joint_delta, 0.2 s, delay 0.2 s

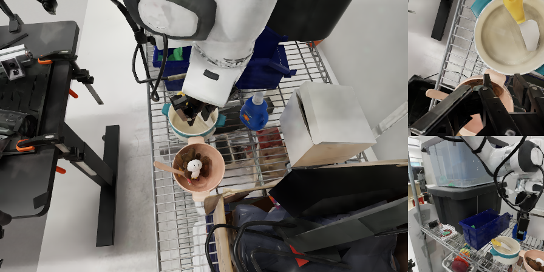R joints -3 55 -9 -70 5 112 55, 691 -113 129, -21 1 -98, 90 40 -19, 33. Camera 689 -403 611, 2 45 -89, 100 -6 0

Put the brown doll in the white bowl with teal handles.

R493596472645448426465501
